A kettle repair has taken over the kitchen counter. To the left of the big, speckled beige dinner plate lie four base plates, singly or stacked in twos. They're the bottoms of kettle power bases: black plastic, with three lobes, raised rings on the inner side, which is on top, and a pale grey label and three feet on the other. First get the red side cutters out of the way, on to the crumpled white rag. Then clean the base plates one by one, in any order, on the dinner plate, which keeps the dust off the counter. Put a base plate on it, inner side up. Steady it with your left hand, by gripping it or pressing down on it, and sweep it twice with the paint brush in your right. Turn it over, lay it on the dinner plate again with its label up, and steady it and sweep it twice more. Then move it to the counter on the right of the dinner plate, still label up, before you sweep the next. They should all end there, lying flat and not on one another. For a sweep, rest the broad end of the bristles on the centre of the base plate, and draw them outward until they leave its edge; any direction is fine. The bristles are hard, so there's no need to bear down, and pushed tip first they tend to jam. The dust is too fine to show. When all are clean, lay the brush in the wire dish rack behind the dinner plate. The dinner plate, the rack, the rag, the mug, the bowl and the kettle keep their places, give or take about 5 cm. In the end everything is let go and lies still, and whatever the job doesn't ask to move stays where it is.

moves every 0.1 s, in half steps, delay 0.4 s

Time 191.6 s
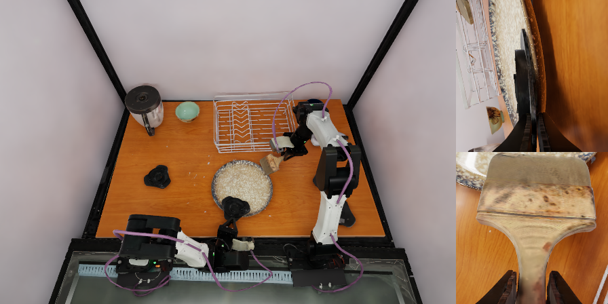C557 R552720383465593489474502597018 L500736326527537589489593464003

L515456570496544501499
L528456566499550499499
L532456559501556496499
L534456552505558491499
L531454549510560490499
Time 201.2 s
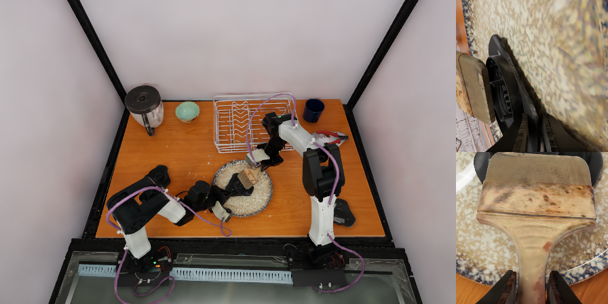C557 R531728376466592482454500589018 L499741353572553546456585471009

R519436512499506499490 L501496504
R474442495499492499490 L501496504
R443462476499482499490 L500496503
R423494451494474497490 L500496503
R434500456496478499490 L500496503
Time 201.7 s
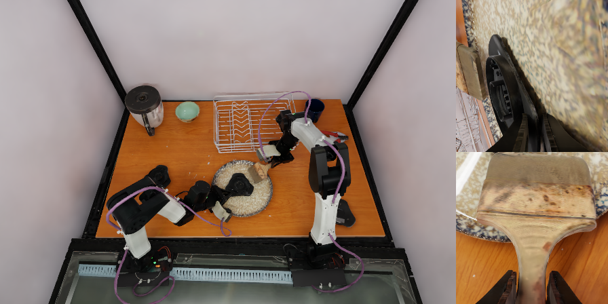C557 R541727381465593485464501593018 L499741353572553546456585471009

R441512457497480497490 L500496503
R444522460497480497490 L501496504
R456518471499486499490 L501496504
R470524482503490500490 L501496504
R489534492 L501496504
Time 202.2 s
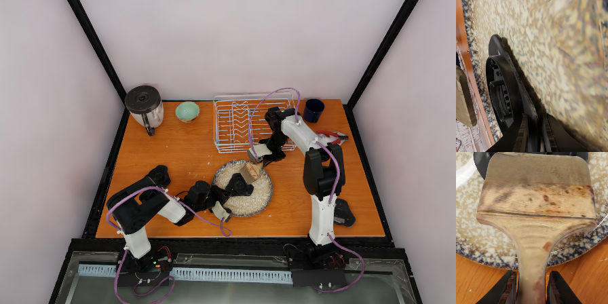C557 R528724376468593481451501587018 L499741353572553546456585471009

R500530497 L500496503
R500516503 L500496503
R506512506 L501496504
R507510504503500494490 L501496504
R524510515504506493490 L501496504
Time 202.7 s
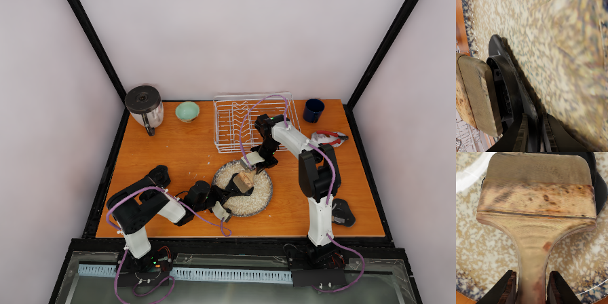C557 R523728371467592477446502584018 L499741353572553546456585471009

R541510523504512493490 L500496503
R556510531504516493490 L501496504
R567512537504520493490 L501496504
R573510537503520491490 L501496504
R568508530503520491490 L501496504
R564506526501518493490 L501496504
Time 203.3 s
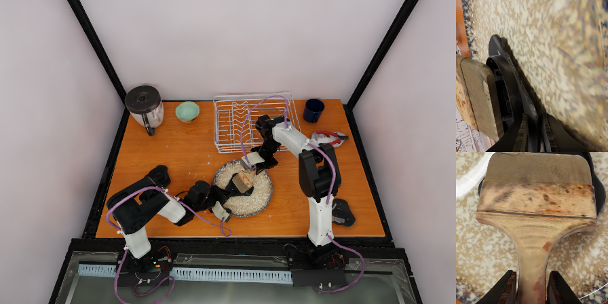C557 R524728372465591478449501586018 L499741353572553546456585471009

R561504523500518494490 L501496504
R561484523500518497490 L501496504
R558466523499518499490 L500496503
R554446522500518500490 L500496503
R550432523500518500490 L501496504
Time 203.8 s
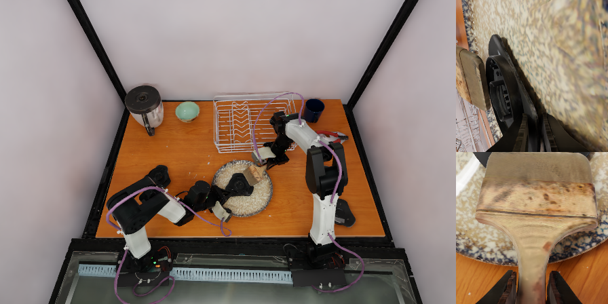C557 R537729379466593484460501592018 L499741353572553546456585471009

R533446512499512501490 L501496504
R518462501497506500490 L501496504
R504478493 L501496504
R500482494 L501496504
R497482497 L501496504
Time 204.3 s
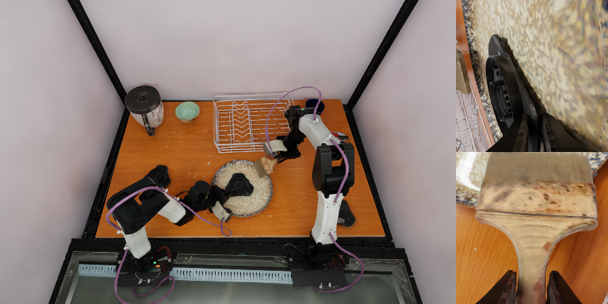C557 R548724385465593490471500596018 L499741353572553546456585471009

R497482500 L501496504
R497484500 L501496504
R497488500 L501496504
R499494499 L501496504
R499496499 L501496504
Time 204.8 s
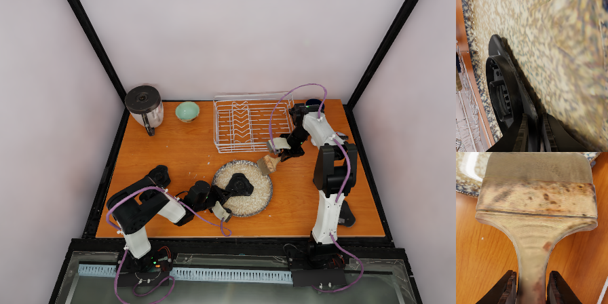C557 R550722384465593488473502596018 L499741353572553546456585471009

L501496504
L501496504
L501496504
L501496504
L501496504
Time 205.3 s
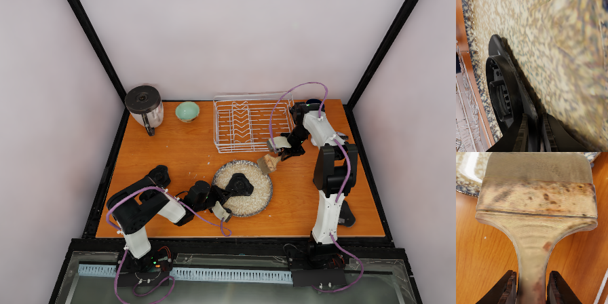C557 R550721383465593488473502596018 L499741353572553546456585471009

L501496504
L501496504
L501496504
L501496504
L506464508508498491490
L510432513514498486492
L513396515522498477493
L519360521531498468493
L525324526540498458493
L527296529547498451495
L529316531509482431500
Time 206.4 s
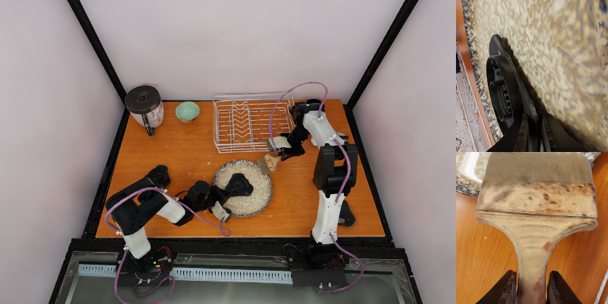C557 R550721383465593488473502596018 L498739352571554545455584470008

L527348529467468413500
L529372531433454397500
L532368533419446383500
L532370533407442377499
L529380531399442377499
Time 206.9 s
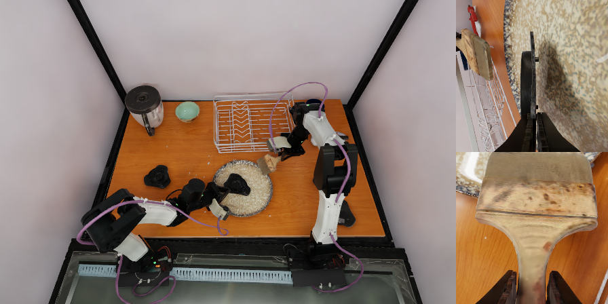C557 R550721383465593488473502596018 L497729351574548547466587464002

L525390526393442378499
L524400524389444379499
L523410519385446381499
L522418515380448382499
L520424514378448382499
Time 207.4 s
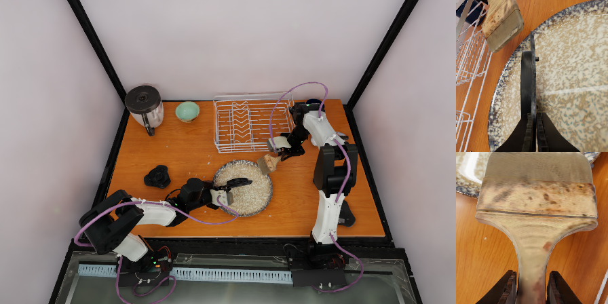C557 R550721384465593488473502596018 L498723354577539550527552419002

L520424514379450384499
L520422514380450385499
L522420515383448385499
L524412518387448383499
L527400521393446380499
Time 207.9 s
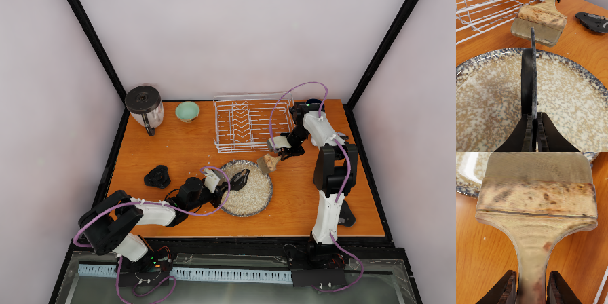C557 R550721384465593488473502596018 L498723354577538551563464431002

L532390525433458399499
L535378530472472420499
L537370533504484438499
L536370535522492449499
L537368533530496454499
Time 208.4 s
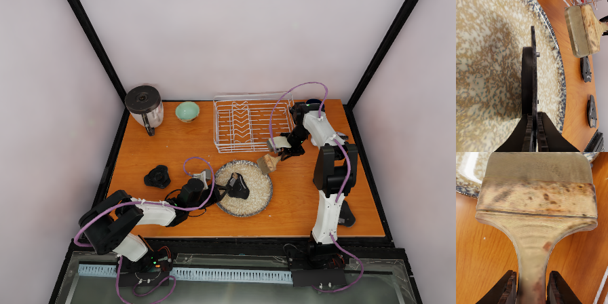C557 R550721384465593488473502596018 L496729351574546549548413510002

L536368535535498455499
L537368533536498457499
L536370535539500460499
L535374533539500462499
L532380533537500464499
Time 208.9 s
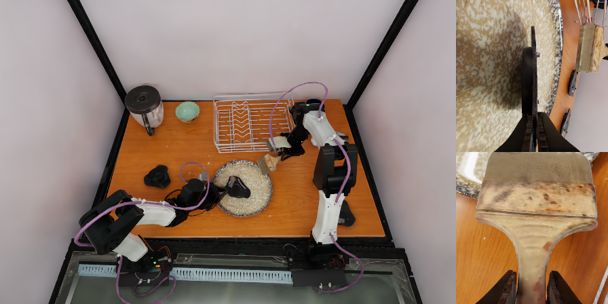C557 R550721384465593488473502596018 L496729351574547549539412526002

L529394528533500468499
L522416521528500474499
L514438514522500480499
L509452511518500484499
L507460510514500488499
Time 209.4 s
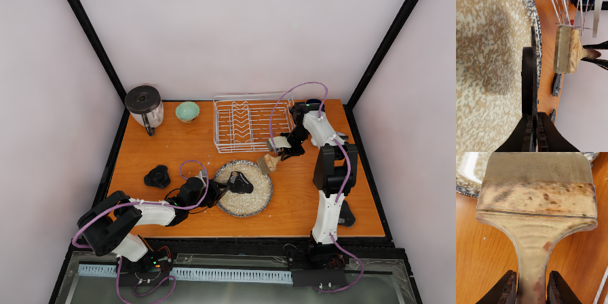C557 R550721384465593488473502596018 L499721353577537552531407520002

L504470507511500491499
L504480504508500494499
L503486503506500497499
L501492501
hold
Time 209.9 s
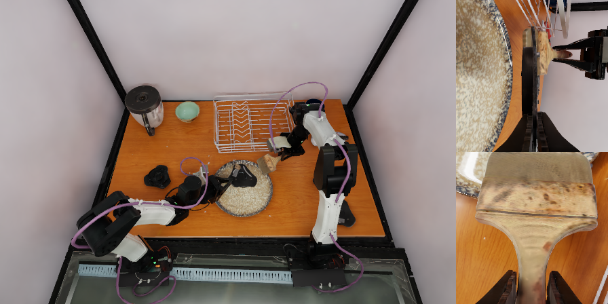C557 R550721384465593488473502596018 L501715355579528554525404513002

hold
hold
L499506499
L499506499
L499506499
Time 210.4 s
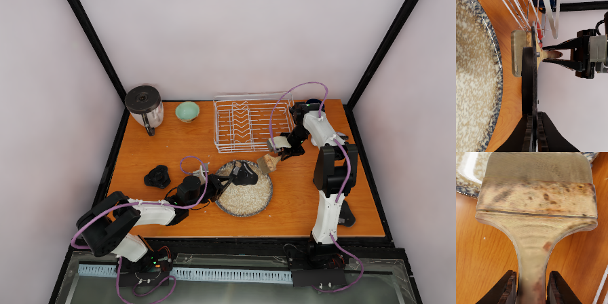C557 R550721384465593488473502596018 L501712356580524555523403510002

L499506499
L499506499
L499506499
L503530503490500507508
L507554504485500513500
L506586503479500519500
L501618499474500525500
L493628490472500526500
L488614486475500523500
L486588486479500519500
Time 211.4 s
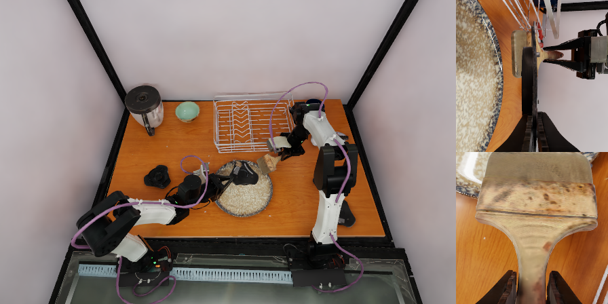C557 R550721384465593488473502596018 L502714356579527554525404512002

L484578485482500516500
L483570483485500516500
L481570482485500516500
L478574479483500517500
L477576478482500519500
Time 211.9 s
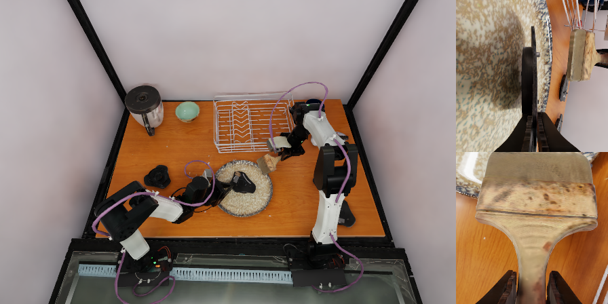C557 R550721384465593488473502596018 L501730355575542550536409523002

L476576476481500517500
L477574475481500517500
L476574476482500519500
L475574474481500520500
L474574475481500520500
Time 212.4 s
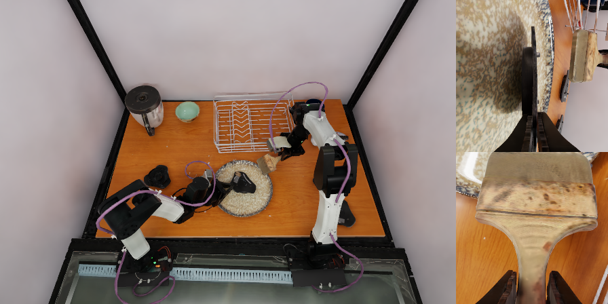C557 R550721384465593488473502596018 L501731356576541551535409522002

L474572475481500520500
L476568476481500517500
L477556478485500516508
L478548479486500514500
L481540482488500513508
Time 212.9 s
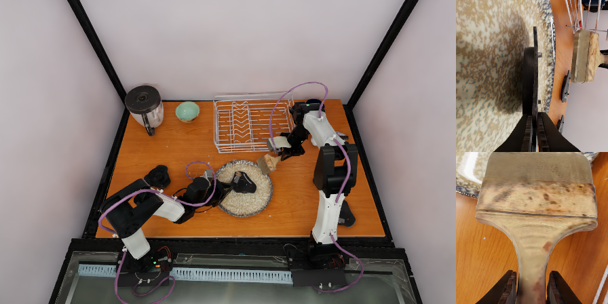C557 R550721384465593488473502596018 L501732356576542551535409522003

L487528488490500510500
L490522490493500507508
L494512494496500504500
L497506497497500503508
hold
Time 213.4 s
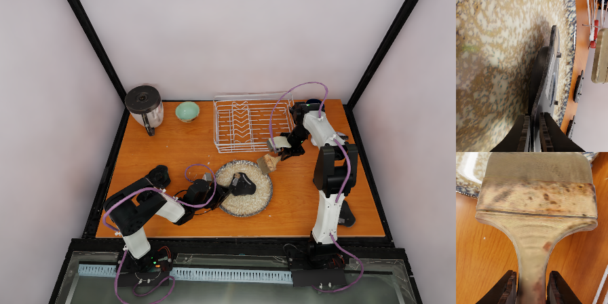C557 R550721384465593488473502596018 L499738354573548549540412527006

hold
L503494503501500499508
L504492504
L504490504
L504490504
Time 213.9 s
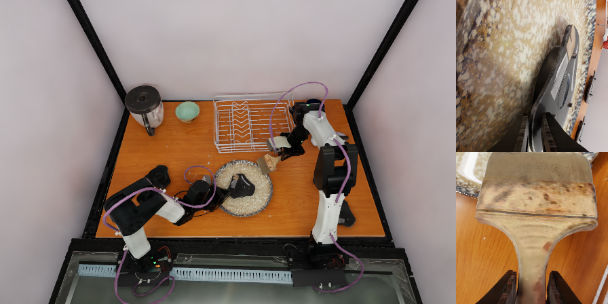C557 R550721384465593488473502596018 L498740353572551547542414529008

L504490504
L504490504
L504490504
R474506486500492500490 L504490504
R447510471500482497490 L504490504
R427514460501474496490 L504492504
R418522449500470494490 L504492504
R424526449498472493490 L504492504
R435530455500474492490 L504492504
R441538457500476492490 L504492504
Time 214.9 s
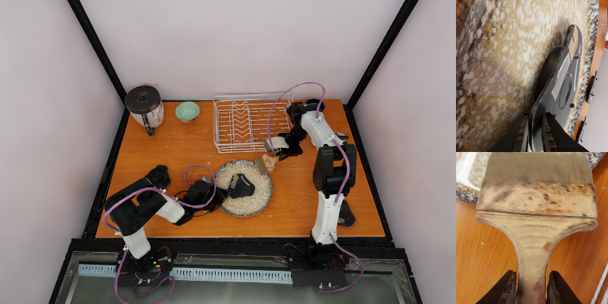C557 R543721382466593487466500594018 L498741353572552547543414529008

R447544457501478490490 L504492504
R471550469501486490490 L504492504
R493554482501494490490 L503492503
R510542496501502493490 L503492503
R514530500501502493490 L503492503
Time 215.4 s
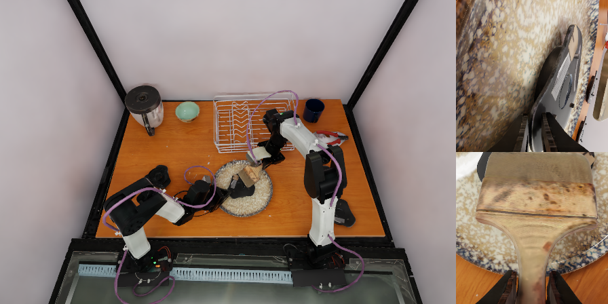C557 R527724373469593481448500586018 L498741353572552547543415529008

R516520501501504493490 L504492504
R514518497500502494490 L503492503
R531514505498508493490 L503492503
R548508513497514492490 L503494503
R560508521498518493490 L503494503
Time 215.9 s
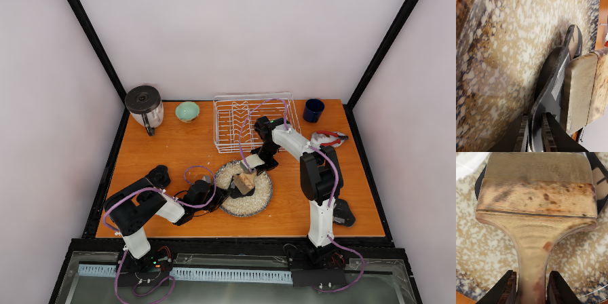C557 R524728371471594481445500584018 L498741353572552547543415530008

R568510524498522493490 L501496501
R573512523497522492490 L501496501
R575514523497522489490 L501496501
R573514520496520490490 L501496501
R568512516496520493490 L501496501
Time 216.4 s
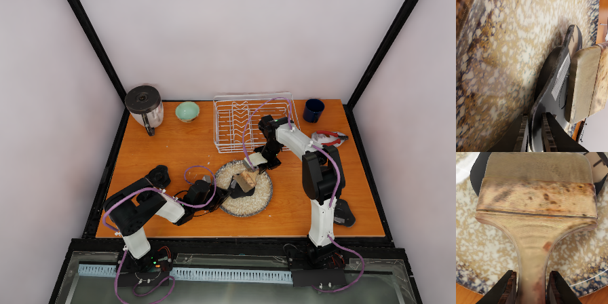C557 R528728373468593483451499587018 L498741353571552547543415530008

R545476510496512493490 L501496501
R526442505494506494490 L501496501
R483450489496492496490 L501496501
R451476470496482496490 L501496501
R430514446491474495490 L501496501
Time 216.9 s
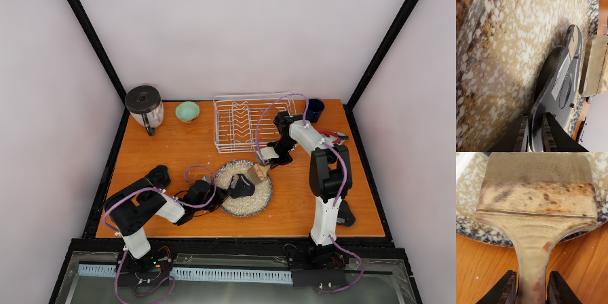C557 R541728379468594488463499593018 L498741353572552547543415530008

R441520449490478496490
R447532452491480495490
R451538459494480494490
R461538468496484496490
R476544476499490496490
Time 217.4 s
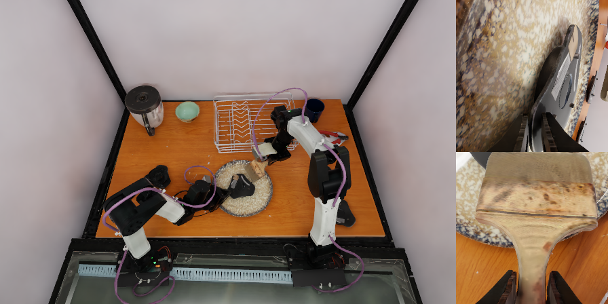C557 R532722376470594486454498589018 L498741353571552547543415530008

R494552486
R507546493
R507530498
R506518503
R507518501
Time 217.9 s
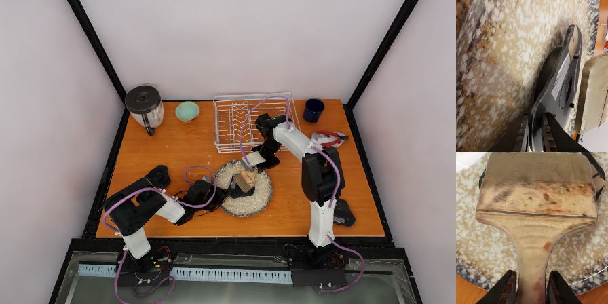C557 R525727370472594482446500584018 L498741353571552547543415530008

R524512509497508494490
R540506519497512494490
R553510523497516494490
R563512527497520494490
R567512528497520494490
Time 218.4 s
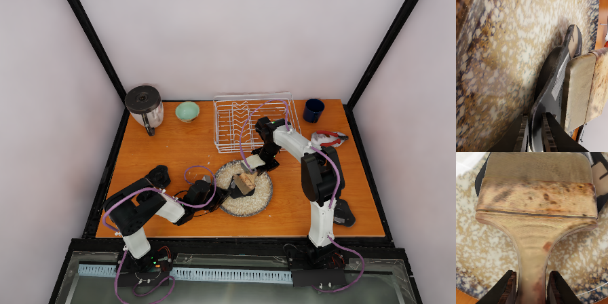C557 R525729370471594482446499584018 L498741353571552547543415530008

R573512531500522492490
R574512530498522490490
R566510524498520493490
R557490519497518497490
R554470519496516499490
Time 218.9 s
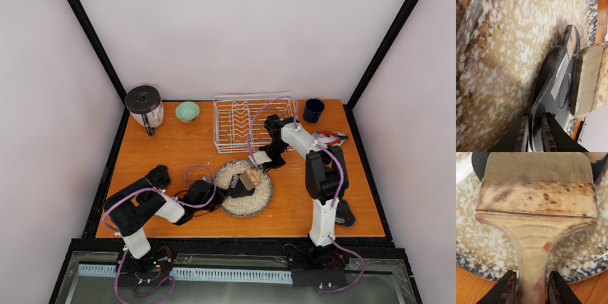C557 R534728375468594485456500590018 L498740353572552547543414530008

R553452520496516499490
R551436522497516500490
R534452511494510500490
R518474495492506500490
R504490487489500500490
